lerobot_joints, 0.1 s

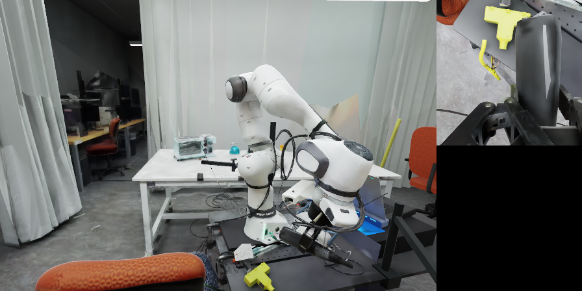R joints 121 -20 -26 -152 -15 116 -17, -318 -11 219, 28 12 -95, 55 -84 6, 46. Camera -811 379 665, 95 -22 -22, -22 -98 0
{"j1.pos": 121.2, "j2.pos": -20.0, "j3.pos": -25.9, "j4.pos": -152.2, "j5.pos": -14.7, "j6.pos": 115.8, "j7.pos": -17.2, "grip.pos": 53}

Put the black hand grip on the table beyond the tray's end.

{"j1.pos": 109.1, "j2.pos": -21.7, "j3.pos": -30.0, "j4.pos": -149.3, "j5.pos": -11.5, "j6.pos": 113.3, "j7.pos": -21.6, "grip.pos": 6}
